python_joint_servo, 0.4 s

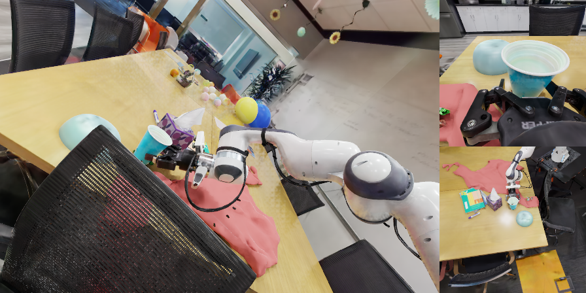R joints -15 71 20 -72 81 140 43, 802 131 46, 50 76 -41, 83 -56 0, 88. Camera 178 600 453, 62 -73 -28, -43 -62 66
arm.servo_j([-0.254, 1.232, 0.341, -1.262, 1.420, 2.444, 0.745])
arm.gripper.move(0.088)

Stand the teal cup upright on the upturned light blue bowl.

arm.servo_j([-0.248, 1.241, 0.345, -1.246, 1.427, 2.472, 0.749])
